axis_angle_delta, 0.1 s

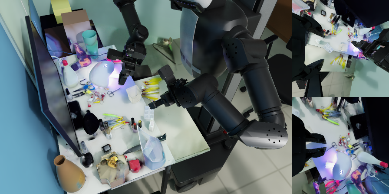R 384 -180 104, 36 -20 -91, -32 -94 8, 15. L 262 74 184, 17 -59 -79, -96 -27 0, 92. Camera 567 702 1047, -23 -60 -77, -93 36 0

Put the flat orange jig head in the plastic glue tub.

right position: 1.2 -1.6 -1.4; rotation: -0.24 -0.63 -0.74 8.2; gripper: 1.6
left gripper: 9.2
